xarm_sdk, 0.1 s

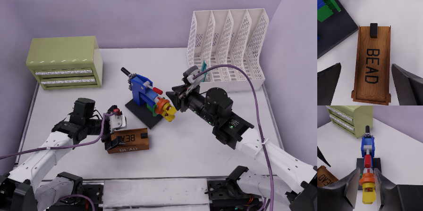R 281 -60 291, 74 66 -11, 67 -74 1, 26. L 210 124 119, 19 -83 -53, -98 -15 -12, 86. Camera -165 16 952, 51 -4 -86, -4 -100 2
right.set_servo_cartesian([280.7, -59.9, 290.8, 172.9, -83.5, 49.1])
right.set_gripper_position(257)
left.set_servo_cartesian([210.2, 123.8, 118.5, -167.4, -57.1, -92.2])
left.set_gripper_position(846)

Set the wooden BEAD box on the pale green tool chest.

right.set_servo_cartesian([280.7, -59.9, 291.0, 171.5, -83.6, 50.5])
right.set_gripper_position(264)
left.set_servo_cartesian([206.0, 116.9, 96.7, -172.5, -56.6, -92.2])
left.set_gripper_position(848)
